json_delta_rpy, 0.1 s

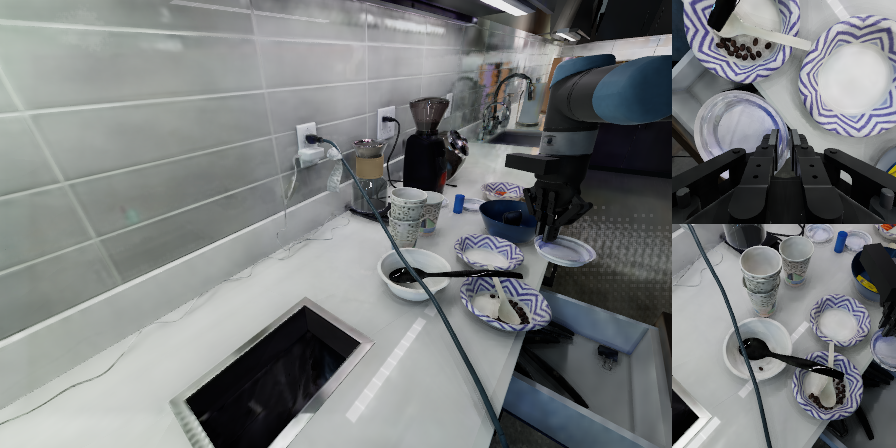R 577 36 128, -12 -2 -99, 98 17 -12, 10. Camera 94 433 426, 88 5 -48, 2 -100 -6

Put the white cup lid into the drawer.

{"arm": {"position": {"x": -5.3, "y": -6.6, "z": -15.6}, "grip": 0.01}}
